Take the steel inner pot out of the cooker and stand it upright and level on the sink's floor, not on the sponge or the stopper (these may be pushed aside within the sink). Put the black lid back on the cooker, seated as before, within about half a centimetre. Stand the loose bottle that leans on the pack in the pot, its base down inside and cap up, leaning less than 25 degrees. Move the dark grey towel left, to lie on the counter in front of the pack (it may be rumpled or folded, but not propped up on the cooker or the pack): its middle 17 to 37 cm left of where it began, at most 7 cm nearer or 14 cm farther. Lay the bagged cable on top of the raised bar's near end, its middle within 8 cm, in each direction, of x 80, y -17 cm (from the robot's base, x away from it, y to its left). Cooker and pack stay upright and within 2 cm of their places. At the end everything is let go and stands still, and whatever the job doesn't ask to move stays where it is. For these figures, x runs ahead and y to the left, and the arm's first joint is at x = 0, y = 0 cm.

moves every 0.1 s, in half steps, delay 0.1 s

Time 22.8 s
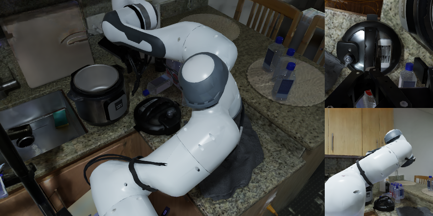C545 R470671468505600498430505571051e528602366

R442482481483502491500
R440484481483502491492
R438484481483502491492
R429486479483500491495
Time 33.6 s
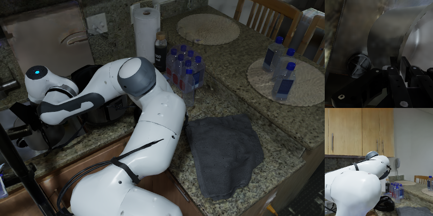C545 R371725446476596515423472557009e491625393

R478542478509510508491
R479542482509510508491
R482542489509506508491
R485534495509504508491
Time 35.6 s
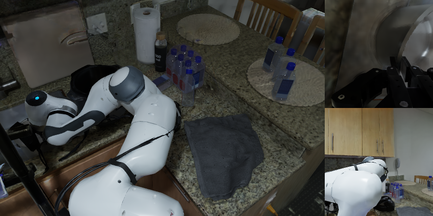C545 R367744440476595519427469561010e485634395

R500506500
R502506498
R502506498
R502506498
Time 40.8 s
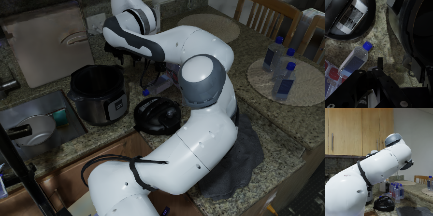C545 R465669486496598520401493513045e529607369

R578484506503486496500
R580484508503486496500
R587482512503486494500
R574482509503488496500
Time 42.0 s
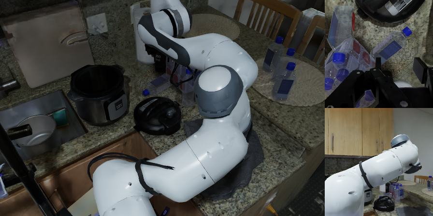C545 R502669494499597524400498503050e537611363

R581486511501488496500
R583486513501486494500
R589488514501486494500
R577488510501488494500
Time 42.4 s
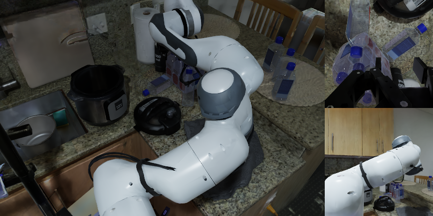C545 R513669497500597525400500501050e539613363

R570488509501488496500
R560486507501488496500
R554486506501490496500
R546486504501490496500
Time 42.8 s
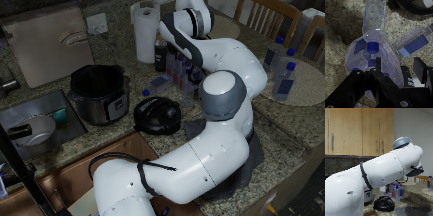C545 R523670499500596527400501498050e539615363

R538486501501490496500
R533486500501490496500
R525486498499492496500
R523486498499492496500
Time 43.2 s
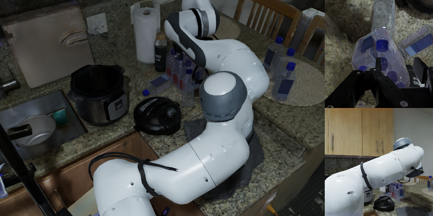C545 R528670500501596527400502497050e540616363

R520486500499492496500
R522486500499492496500
R522488500501492496500
R518488499498492498500
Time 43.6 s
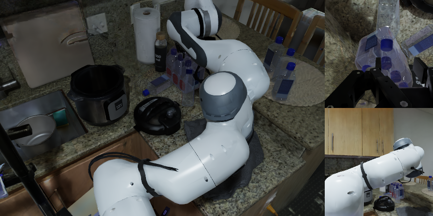C545 R531670501501596528400503496050e540616363

R513488498498492498500
R509488497498494498500
R505486495498494498500
R505486495498494498500
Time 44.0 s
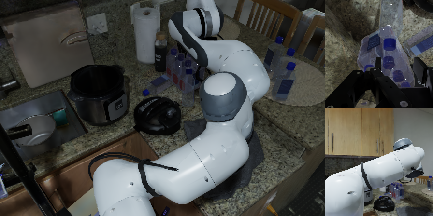C545 R532670501501596528400502496050e540616364

R505486495498494498500
R503486494
R501488494
R499490494
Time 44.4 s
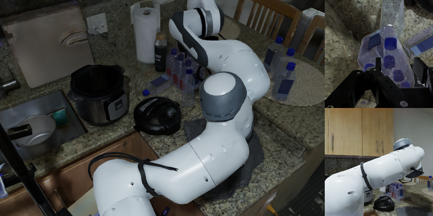C545 R532669502501596528400503494050e540616364

R499492494
R499494494
R501496496
R501498496
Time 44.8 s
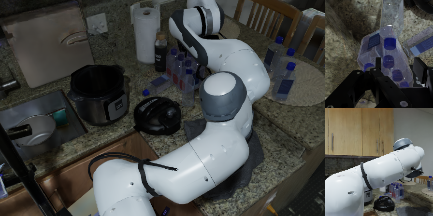C545 R532668501501596527400503493050e540616364

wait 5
R500518502
R499534504
R498562512
R494586519
R489598528
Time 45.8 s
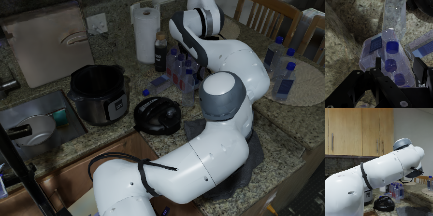C545 R534673500503597525400505494050e539617364

R487604536506498503500
R487598540508500503500
R490586543508500501500
R491566539508500501500
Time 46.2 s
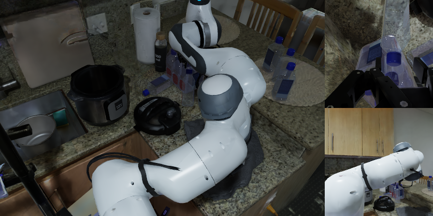C545 R533686502502597524400504493050e539621366

R493554539508500501500
R493544537508500501500
R493540537508500501500
R494538535506500501500
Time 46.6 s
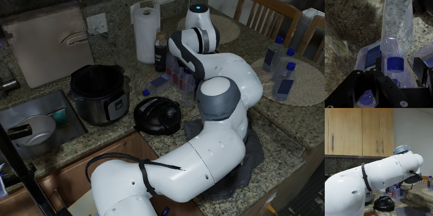C545 R533692504502597525400504493050e539625368

R494538533506500501500
R494536531506500501500
R494536531506498501500
R493536529506498499500
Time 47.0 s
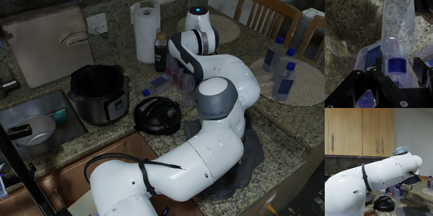C545 R533694506502597524400503494050e538626370

R493534529506498499500
R493530527508498499500
R491526525508498501500
R492522523506498501500
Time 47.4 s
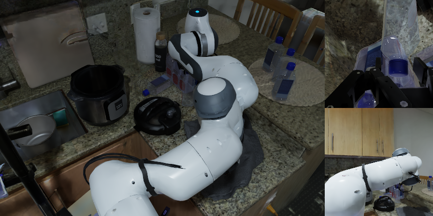C545 R533696507502597525400504494050e537627371

R492520521506498501500
R492520521506498501500
R492520521506498501500
R491520517
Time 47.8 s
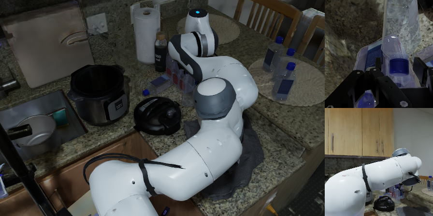C545 R533696507502597526400504494050e537628371

R494514513
R497508508
hold
R502494500
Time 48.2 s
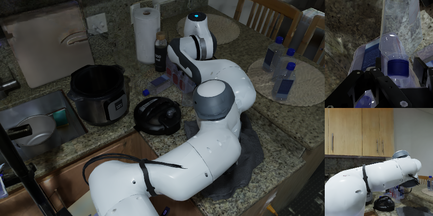C545 R532700510501596527400503493050e537631372

R500492498
R498492498
R499496496
R499498496
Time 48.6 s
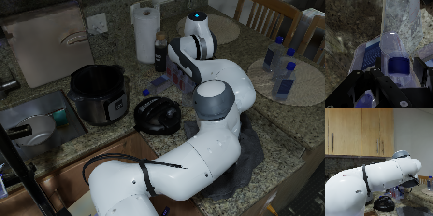C545 R532699510501596528400503493050e537631372

R501500494
R501500494
R501500494
R501500494
R501500494
R501500494
R501500494
R499500496
R499500496
hold
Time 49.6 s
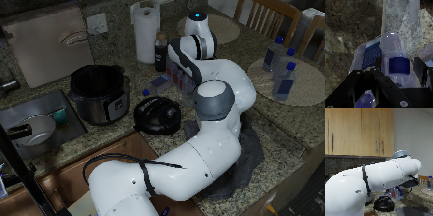C545 R532699510501596528400503493050e537631372

hold
hold
hold
hold
R500498500500500498460
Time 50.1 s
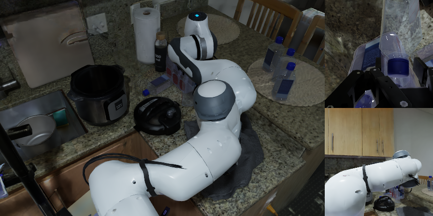C545 R532699509501596527400503493050e537631372

R500498500500500498460
R500498500500500498460
R502498500500502498461
R502498500500502500468
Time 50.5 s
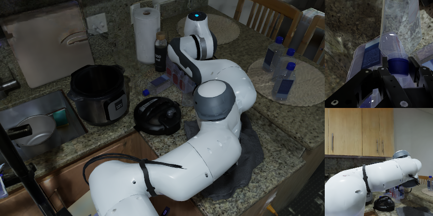C545 R532699509501596527400503493032e537631372

R502498500500502500468
R502498500500502500468
hold
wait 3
R502488498
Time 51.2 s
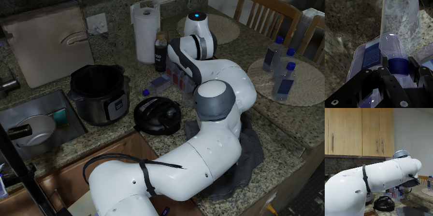C545 R532699509501596527400503493031e537630372

R501478494
R502450488
R503420482
R494392477502496500490
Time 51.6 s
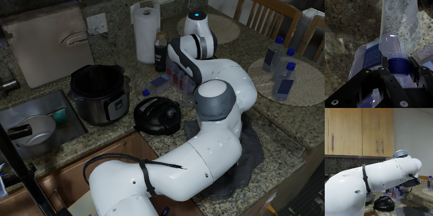C545 R532697508502596527400504494031e537629371

R480374474502494502490
R452366473503486505490
R429366475503480507490
R407366477505474507490
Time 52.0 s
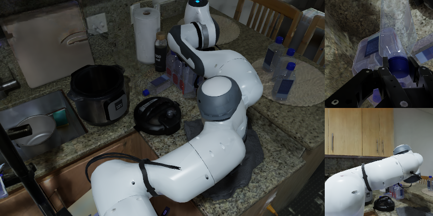C545 R529680505501596528401504491031e539622367

R396368479507468507490
R387370482509466508490
R387374484510466510490
R382380487514466511490
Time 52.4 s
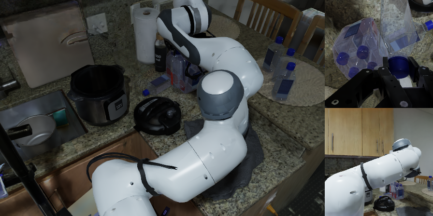C545 R515665503496595530402502479031e538616366

R382384491516466513490
R391400494518470513490
R403412499520474514490
R412420502520476514490
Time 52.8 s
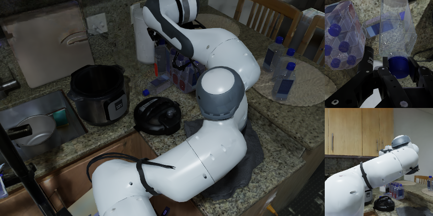C545 R495651501488593534406501465030e536612365

R440434507518482513490
R439434511520482516490
R432432514521482516490
R420426516525480519490
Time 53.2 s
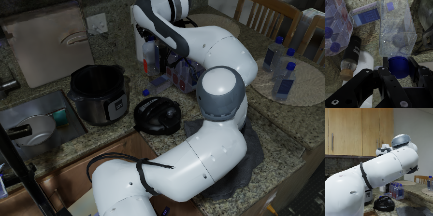C545 R486647500484591538409501459030e536611364

R432432514521482518490
R428432515523484518490
R424432517523484520490
R411428518525482521490
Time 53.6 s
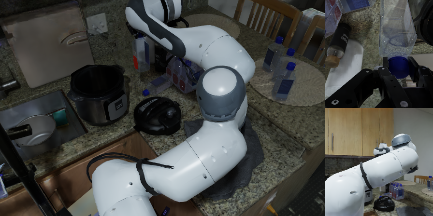C545 R475642500479588542412501453030e536611364

R428434517521486520490
R423434519521486520490
R421434518521488520490
R411432518523488520490
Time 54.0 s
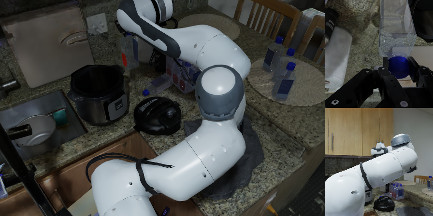C545 R463639499473585545415501447030e535610365

R431436520521492520490
R427438519519494520490
R425438519519494520490
R414436517519494520490
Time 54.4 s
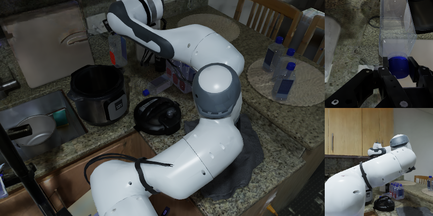C545 R451637498468582548418501443030e533610367

R432440518517496517490
R428442515515498517490
R424442515516498515490
R414442513516498515490
